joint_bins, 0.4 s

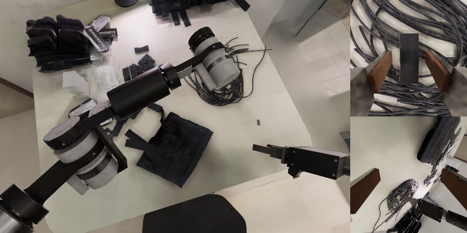R joints 129 -74 -102 -118 65 104 -128, 376 -170 110, 27 69 -67, -11 72 69, 73. L joints -150 -117 156 -39 -41 71 -8, 643 -62 21, 22 -26 -94, -79 -61 -1, 41. Camera 313 42 640, 27 7 -96, 4 -100 -6

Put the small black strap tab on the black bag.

128 128 128 128 128 128 128 255 129 128 128 129 128 127 128 141
